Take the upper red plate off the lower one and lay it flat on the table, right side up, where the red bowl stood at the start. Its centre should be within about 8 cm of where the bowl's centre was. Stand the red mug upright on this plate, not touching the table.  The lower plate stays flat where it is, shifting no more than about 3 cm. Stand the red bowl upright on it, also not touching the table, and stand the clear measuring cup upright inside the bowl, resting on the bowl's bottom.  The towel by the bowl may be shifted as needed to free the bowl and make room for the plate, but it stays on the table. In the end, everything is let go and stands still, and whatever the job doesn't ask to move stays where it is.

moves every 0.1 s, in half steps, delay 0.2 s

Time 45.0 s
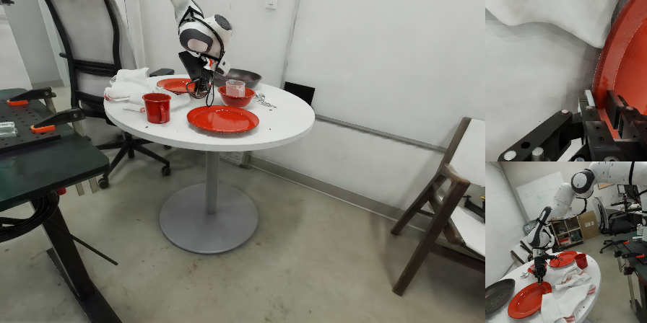C532 R456583521468585542448447567016e412463419

R496496501501500502523
R496494501501500502520
R503476493503498501511
R509460484
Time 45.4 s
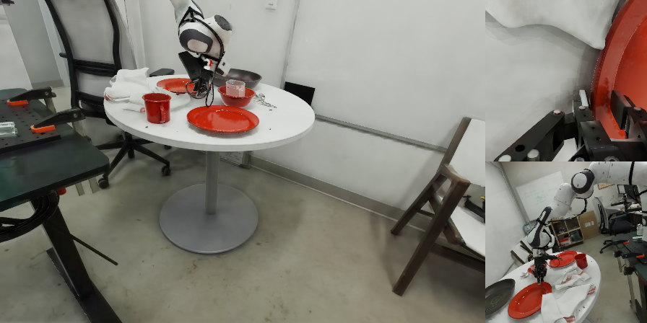C532 R456584521468585542449447568036e412463419

R521432470503502501500
R528406455501506502500
R539400443497532502500
R543402435495556503500
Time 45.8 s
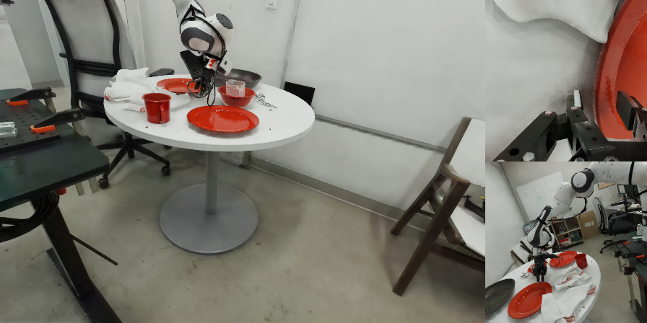C532 R460580518469585543450448569039e412459417

R541424435491576501500
R536446435488586501500
R528462438486592500500
R528470441486594500500
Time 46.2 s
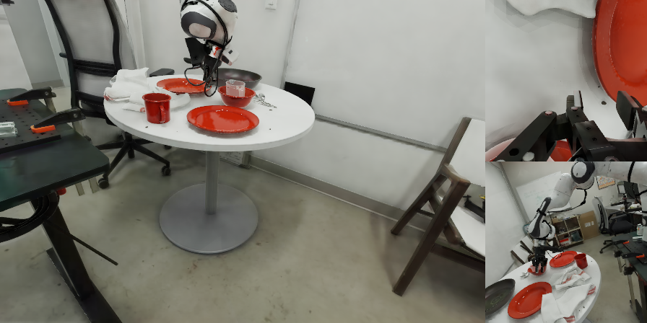C532 R470569511482586548475449582039e411448414

R530472444484594498500
R533472445484594498500
R536470445484594498500
R540470447487594499500
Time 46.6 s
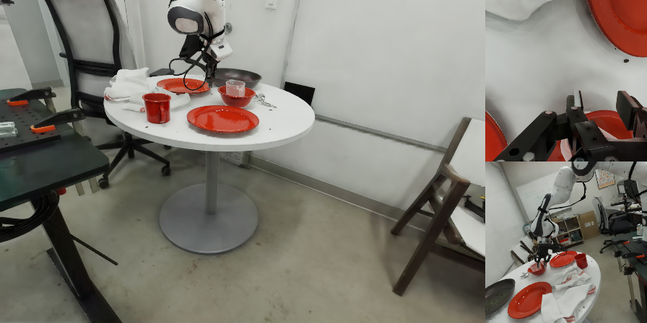C532 R476568504503590544517456588039e405441416

R539474450489592498500
R540480452491590497500
R531498460492574496500
R525516469495558496500
